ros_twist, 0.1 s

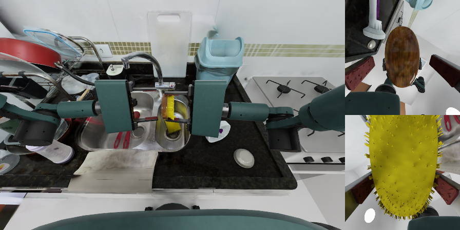R 446 2 256, 21 97 -12, -50 1 -86, 71. L 467 54 244, 15 -98 -10, 49 -1 87, 86. Base. Head 0 52. Camera 212 -1 512, 62 -1 -78, -2 -100 0

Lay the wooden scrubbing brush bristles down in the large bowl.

right_twist: {linear: {x: 0.000, y: 0.000, z: 0.000}, angular: {x: 0.00, y: 0.00, z: 0.00}}
right_gripper: {position: 0.031}
left_twist: {linear: {x: 0.012, y: -0.059, z: 0.007}, angular: {x: 0.00, y: -0.01, z: -0.10}}
left_gripper: {position: 0.085}
cmd_vel: {linear: {x: 0.000, y: 0.000}, angular: {z: 0.00}}
head: {pan: 0.00, tilt: 0.00}
